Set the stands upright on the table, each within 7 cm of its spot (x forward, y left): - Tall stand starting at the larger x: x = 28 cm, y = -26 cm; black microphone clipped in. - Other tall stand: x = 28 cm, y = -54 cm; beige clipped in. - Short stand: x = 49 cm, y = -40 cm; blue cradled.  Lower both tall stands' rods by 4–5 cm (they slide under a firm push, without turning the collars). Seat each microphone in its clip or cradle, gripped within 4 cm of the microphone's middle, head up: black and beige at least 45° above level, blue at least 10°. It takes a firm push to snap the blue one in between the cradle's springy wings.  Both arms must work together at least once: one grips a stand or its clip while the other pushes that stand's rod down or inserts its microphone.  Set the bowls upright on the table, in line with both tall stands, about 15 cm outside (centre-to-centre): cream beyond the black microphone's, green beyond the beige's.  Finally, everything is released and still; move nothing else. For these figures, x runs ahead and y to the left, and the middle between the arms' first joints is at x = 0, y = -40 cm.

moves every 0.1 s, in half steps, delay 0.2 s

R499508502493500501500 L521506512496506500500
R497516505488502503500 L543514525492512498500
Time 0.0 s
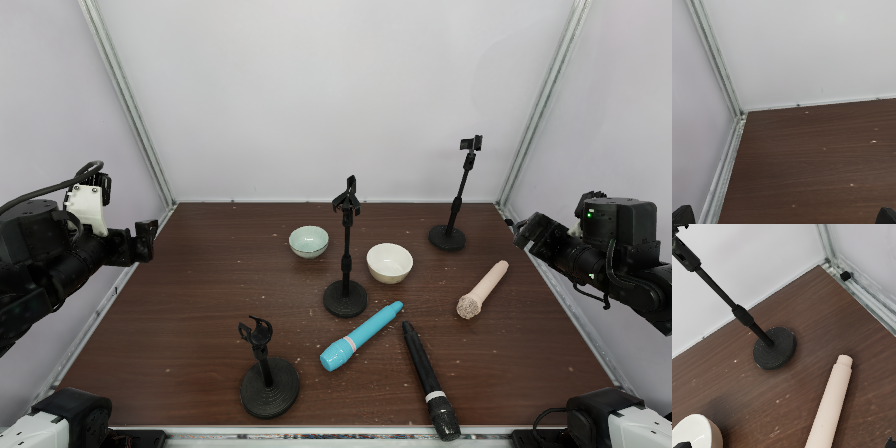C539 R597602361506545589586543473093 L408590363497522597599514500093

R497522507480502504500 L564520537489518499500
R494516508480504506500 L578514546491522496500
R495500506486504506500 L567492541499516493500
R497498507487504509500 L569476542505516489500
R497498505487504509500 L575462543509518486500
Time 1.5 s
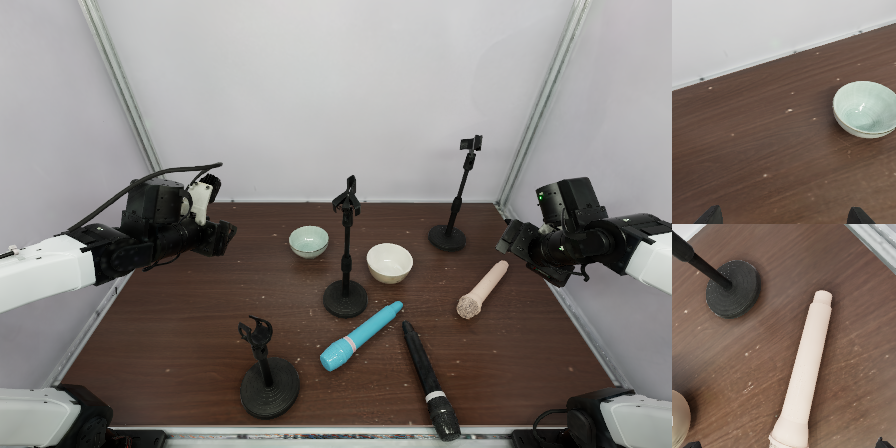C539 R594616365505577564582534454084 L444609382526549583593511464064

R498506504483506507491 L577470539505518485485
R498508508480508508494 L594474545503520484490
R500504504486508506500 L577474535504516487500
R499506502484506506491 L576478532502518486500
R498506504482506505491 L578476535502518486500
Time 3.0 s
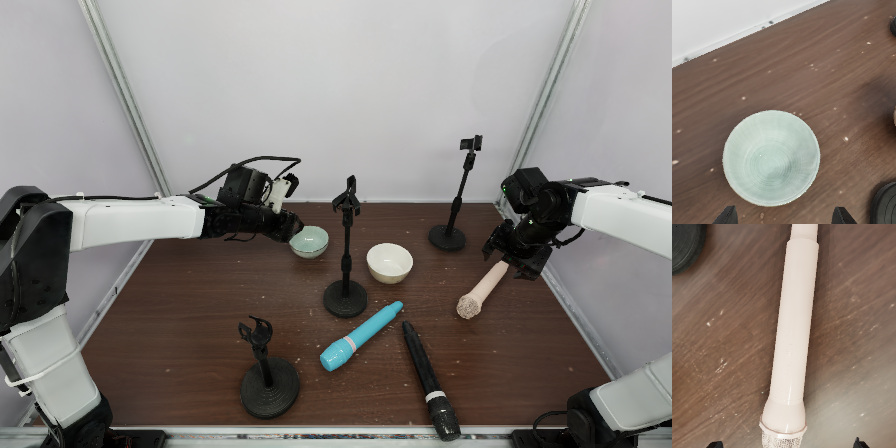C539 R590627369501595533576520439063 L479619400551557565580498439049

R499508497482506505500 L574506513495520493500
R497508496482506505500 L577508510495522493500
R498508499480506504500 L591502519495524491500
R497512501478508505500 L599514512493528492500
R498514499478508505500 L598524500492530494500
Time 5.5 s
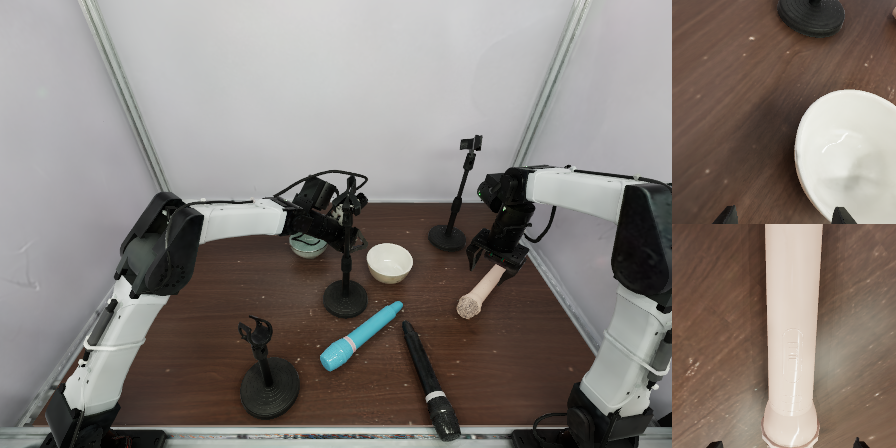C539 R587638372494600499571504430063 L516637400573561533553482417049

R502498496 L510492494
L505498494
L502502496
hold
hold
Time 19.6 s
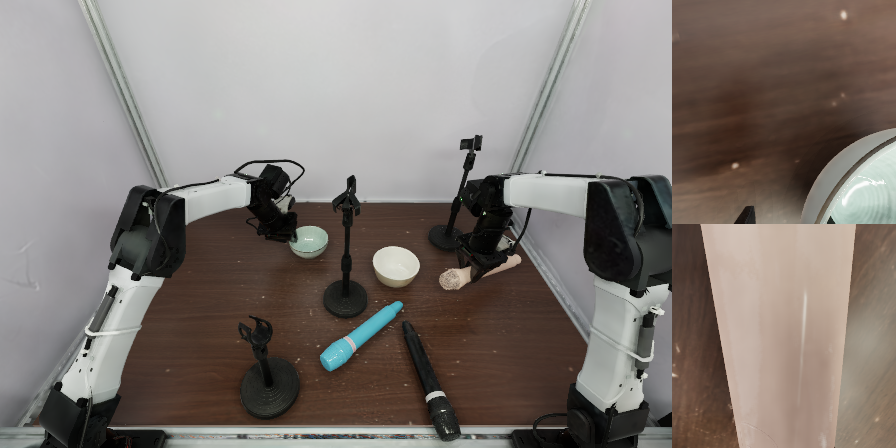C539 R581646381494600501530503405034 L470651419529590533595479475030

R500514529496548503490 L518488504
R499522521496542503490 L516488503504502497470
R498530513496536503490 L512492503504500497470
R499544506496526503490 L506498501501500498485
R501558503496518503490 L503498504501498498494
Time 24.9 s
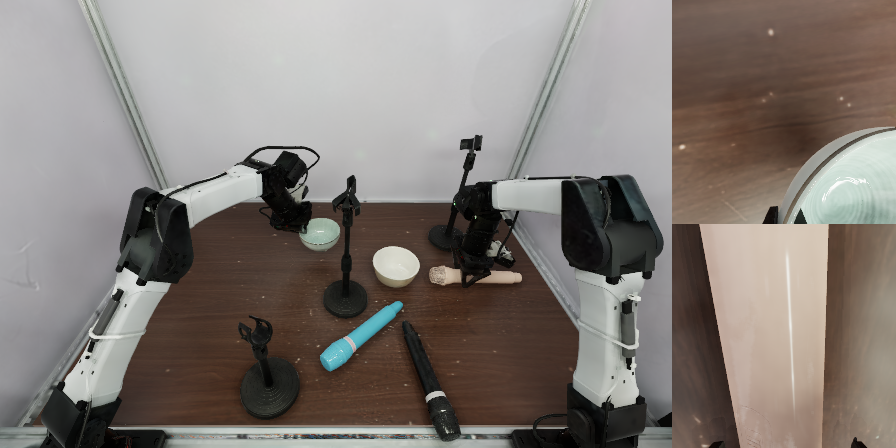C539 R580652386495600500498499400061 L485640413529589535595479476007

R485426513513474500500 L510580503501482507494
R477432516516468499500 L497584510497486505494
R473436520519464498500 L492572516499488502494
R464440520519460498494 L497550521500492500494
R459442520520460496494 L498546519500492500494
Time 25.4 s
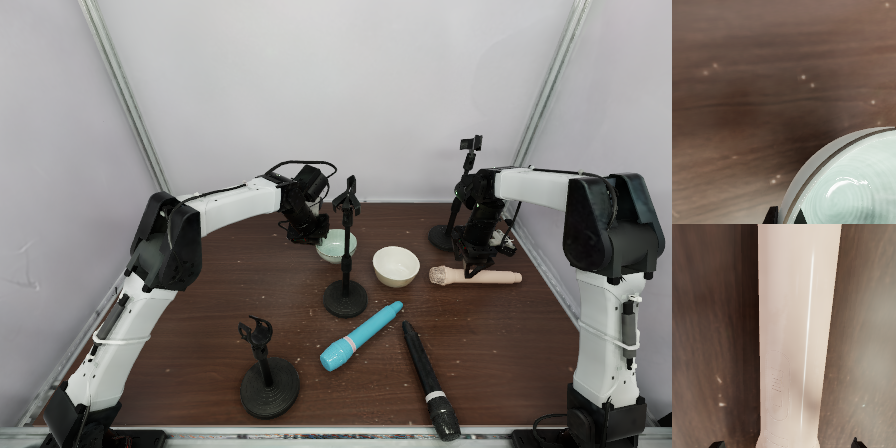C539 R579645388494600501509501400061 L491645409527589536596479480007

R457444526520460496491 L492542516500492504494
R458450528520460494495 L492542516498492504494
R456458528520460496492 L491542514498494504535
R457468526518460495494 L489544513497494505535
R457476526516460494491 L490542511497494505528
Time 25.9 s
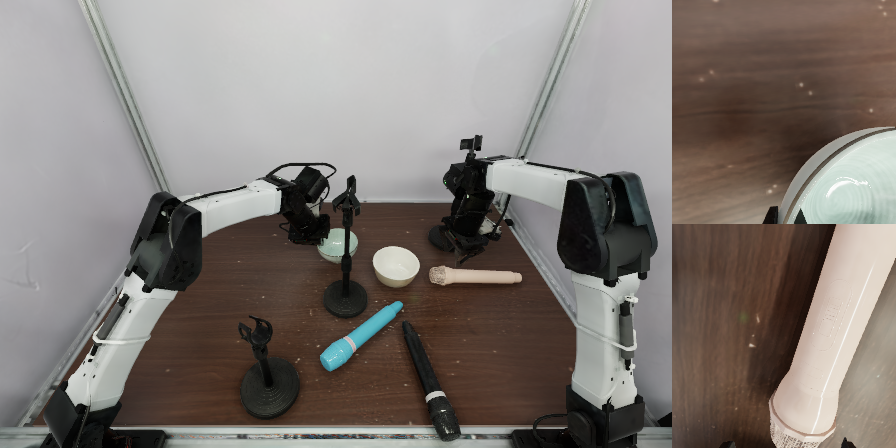C539 R572640390493600506528508404051 L492645410529588538595477481010

R455480529516460494495 L488546503494496508500
R455486529516460494500 L488538497494498508500
R455488529516460494500 L491518496497500505500
R457488530518462495500 L490474493
R455486534520460494500 L489442490
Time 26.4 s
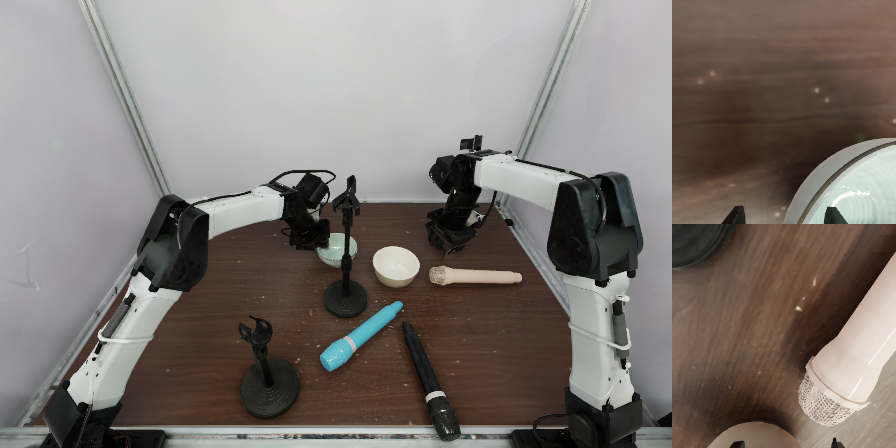C539 R564638394492599511550514414042 L492652411527589537596478483041

R459484534520462496500 L484416477504500502500
R463482535520464496500 L482388469506502501500
R469482536521470497500 L482380467510502498500
R472482535521472499500 L481374451512504497500
R470482534521472499500 L480388435514506498500
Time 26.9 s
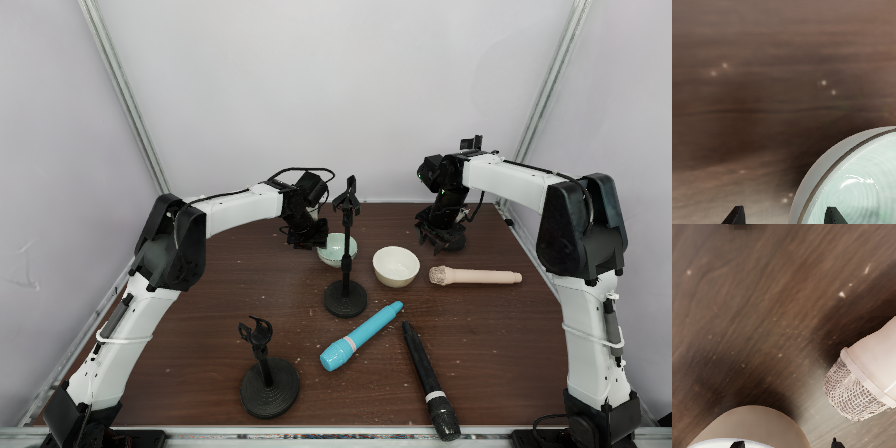C539 R559637396491599513565516426042 L490645410526589538596479484041

R469480536521472499500 L477402423515508501500
R467480537521472499500 L486408418518508500508
R467480537522472500500 L497404419521510497508
R467480537522470500500 L497406419522510495506
R470480534521478499500 L500426445520508494500
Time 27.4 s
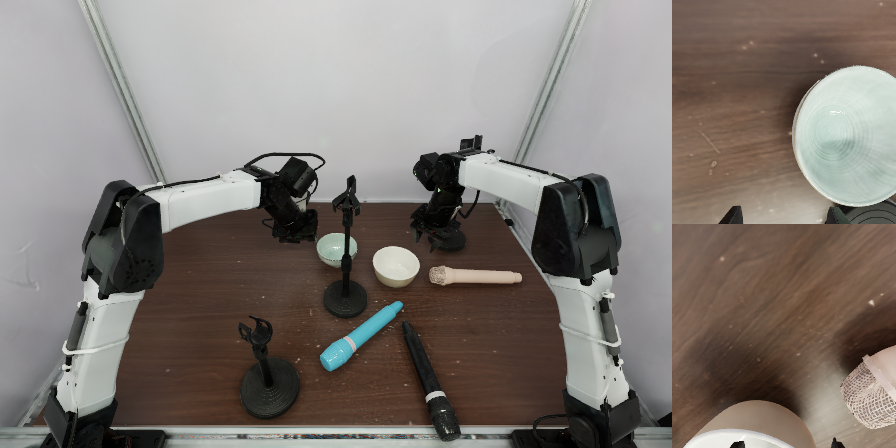C539 R556637398489598515575518436042 L484632397525587542596481481048

R470480534520478501500 L496430445519506493509
R467478535520476501500 L493434441520504496508
R466478535522474500500 L487436421519506498505
R468478534520478501500 L495438437516506494500
R466480530520478501500 L496432438519504493509
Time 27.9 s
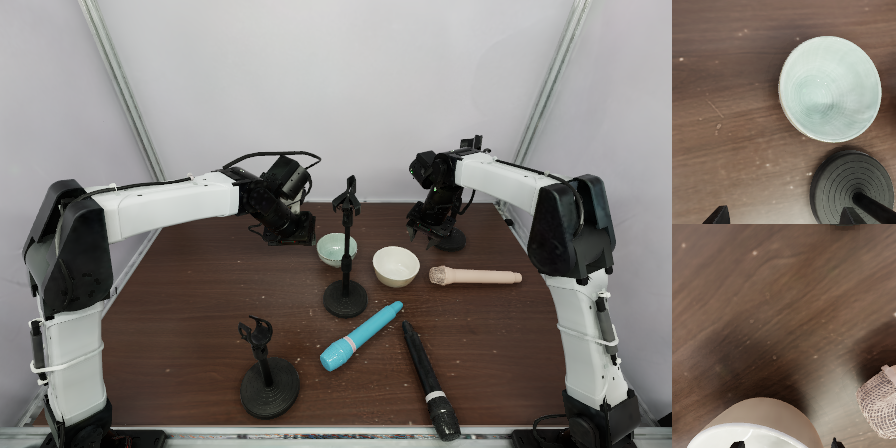C539 R554636399488598517581520445042 L482624387527584547596483477057

R463478531521476501500 L492434438519504493509
R460478532521474501500 L485444420518504495506
R463478531521478501500 L493450432515504496500
R460476532521478501500 L492444434516504494500
R458476531521478501500 L488446437518502495500
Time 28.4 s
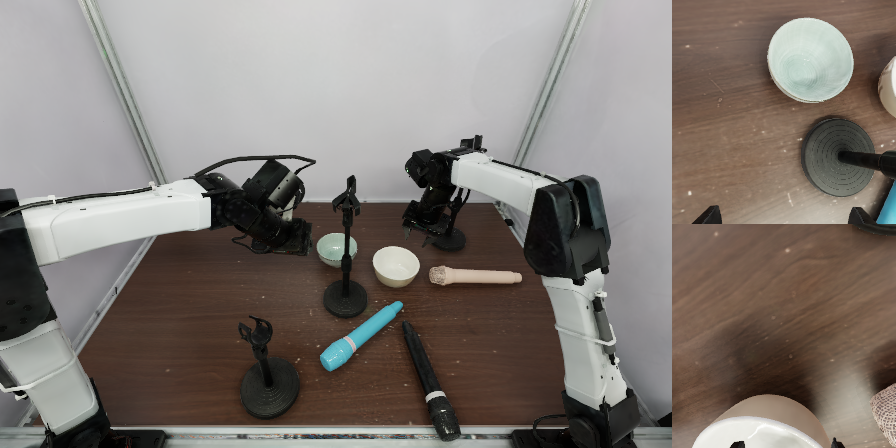C539 R551636401486597519587521456042 L481615372530579553594484471065

R455476534523474502500 L481452420517502497500
R460478532521480503500 L485458435513502495500
R459478529521478503500 L482452436515502496500
R455476529521478503500 L477458433514500498500
R448474530522474504500 L474462416515502501500
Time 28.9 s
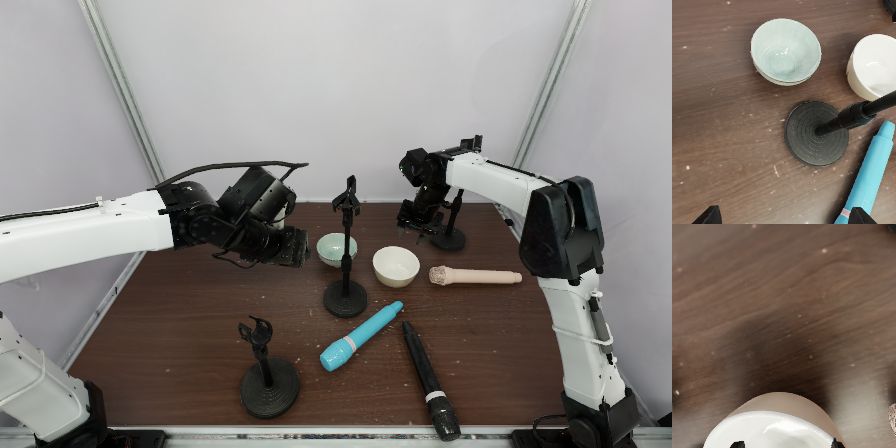C539 R548636402484597521591522465042 L480606361535573559593482467065

R451476528522478504500 L478470430511502501500
R451476528521478503500 L470470432513500502500
R450476525521478503500 L465474434514498502500
R447476528522476504500 L461476419515500505500
R456478523520480505500 L468480433512502503500
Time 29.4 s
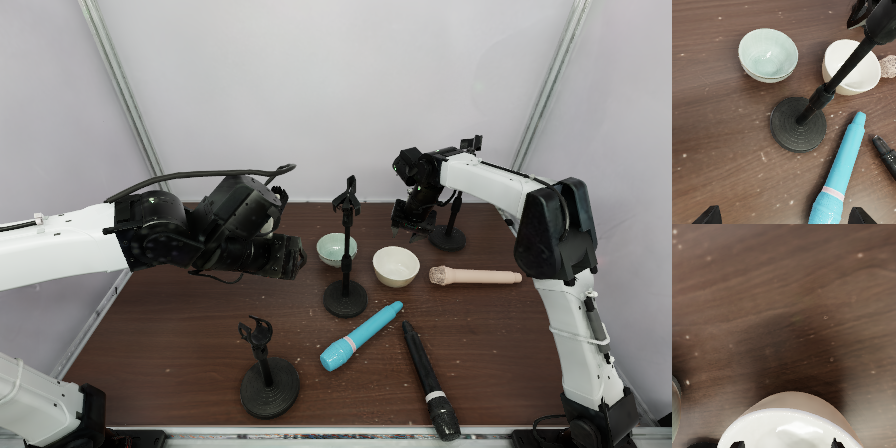C539 R543635403482596523594523476042 L479600349538567564592483464065

R453478524520478505500 L461478439513500502500
R450476525522478506500 L455486436514498502500
R443476526522476506500 L451488421515500505500
R448476524521480508500 L461490437513500504500
R447474523521480508500 L453494446514498502500
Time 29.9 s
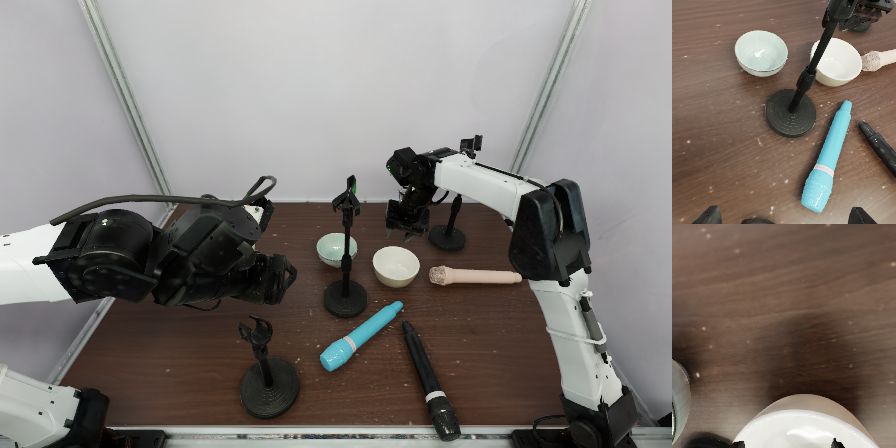C539 R539635403481595523596523485042 L477595335542562566589484458065

R448476524521480508500 L447504444518498504500
R444476524521478508500 L442508426521502503500
R448476524521480508500 L453502446518500504500
R448476521521480508500 L448512460521498501500
R449474522521480508500 L445526462526496501500
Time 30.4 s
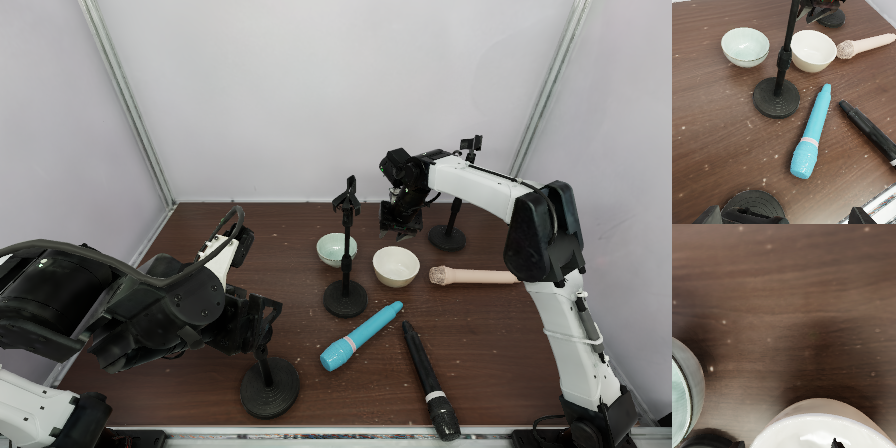C539 R534635404479595525597523496042 L473593317550555567585485449065

R448474521521480508500 L443536448529502500500
R443476521521478508500 L446546452531502500500
R439476522521476508500 L445554471533498496500
R443474521520478510500 L452550488531496495500
R445474522520480510500 L458554500531496495500
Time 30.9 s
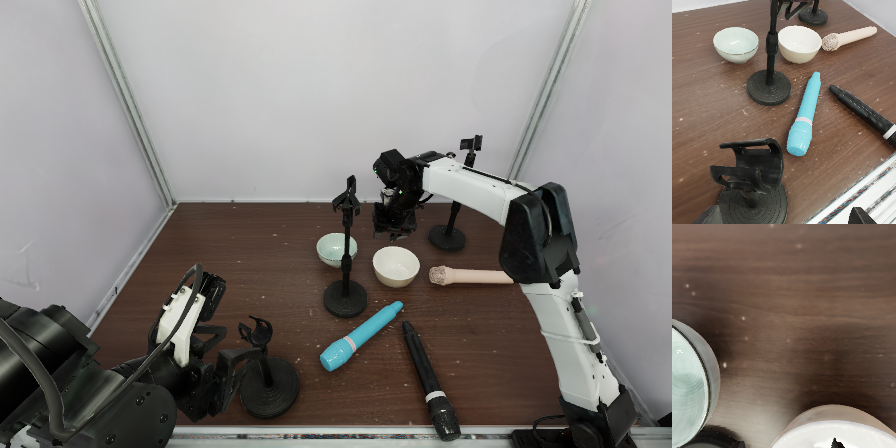C539 R531636404477594526597522504042 L467600306553548570583490444065

R448474520520482510500 L468546507530494492500
R450472520520484510500 L473542509527496495500
R451472519520484510500 L485536508525496494500
R453472520519484511500 L491528509521496493500
R455472520519486511500 L493526510520498494500
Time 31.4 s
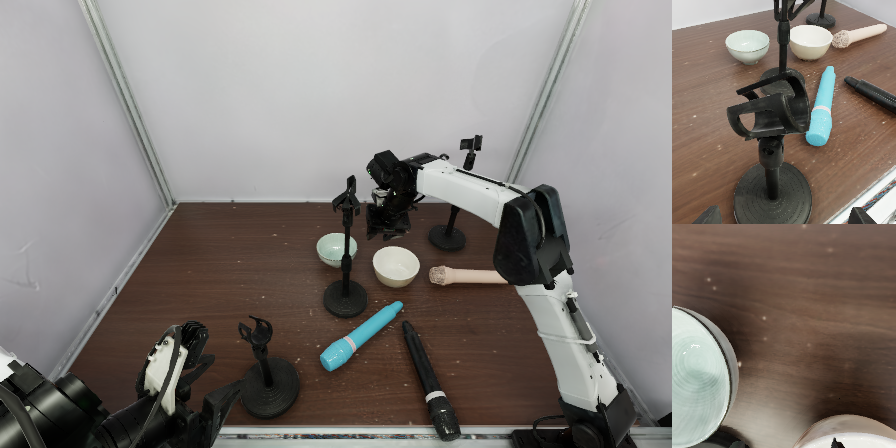C539 R527636404475593526597522513042 L461614304553538576583497444065

R457472521517486510500 L494522508518500495500
R459474520517488510500 L495510506515500496500
R458474518515488510500 L495506506515500496500
R459476516515490510500 L495508506516500499500
R459474516515490510500 L492512507518500500500
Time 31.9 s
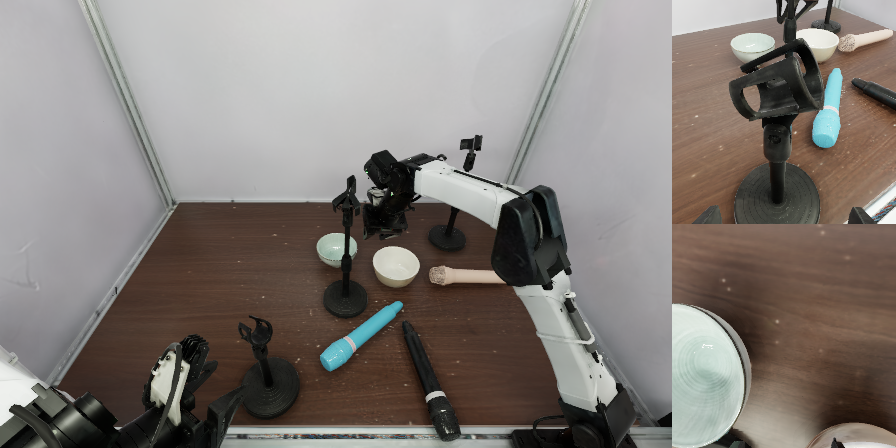C539 R525636404473593527596522518042 L461619305552533579584497446065

R459474516515488510500 L493514510517500502500
R458474518517488510500 L493514510517500502500
R460472519517490510500 L494506508515502501500
R463474518515492510500 L492500507515502501500
R465474517515492510500 L492496507516502503500
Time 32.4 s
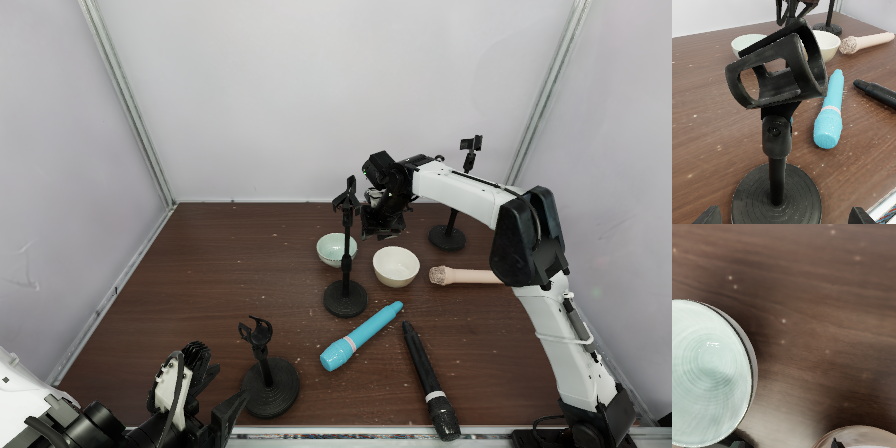C539 R524636404473592527595522520042 L461622305552530580584497446065

R467474518515492510500 L490496506515502505500
R467474518515494510500 L489496508515502505500
R467474518515494510500 L489496508514502507500
R471474515514494509500 L490496506513502506500
R478478514510496507500 L494494504509500504500
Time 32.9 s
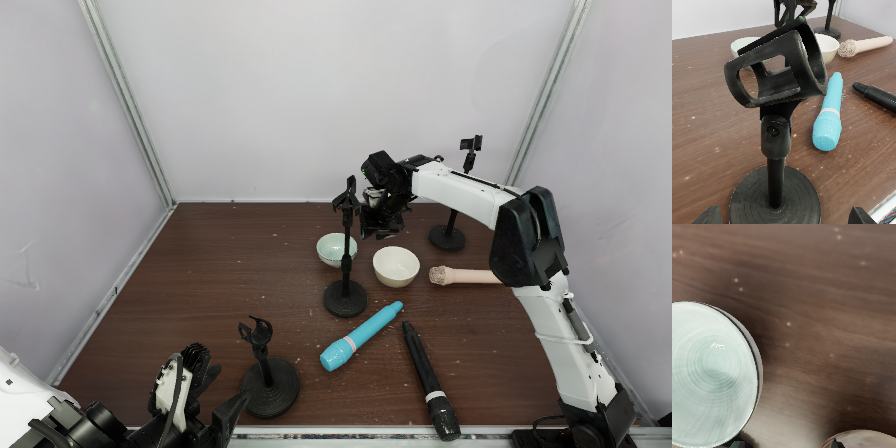C539 R522636405471592528595523522042 L461622306552528581584499446065

R489482510506498505500 L495496502
R497490507 L495498502
hold
R505504498
R505504498
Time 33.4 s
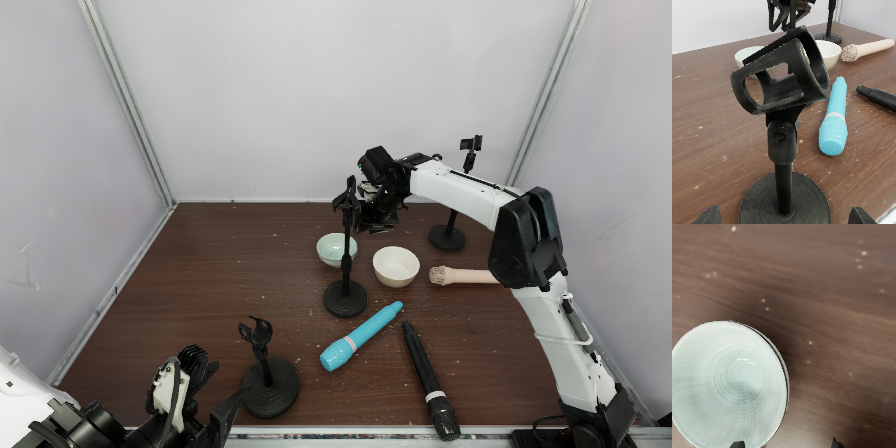C539 R519633407467589532593525526042 L460622306552525581584502445065

R505504498
R505504498
R505504498 L504500497
R505504498 L504498497
R504504497 L504498497
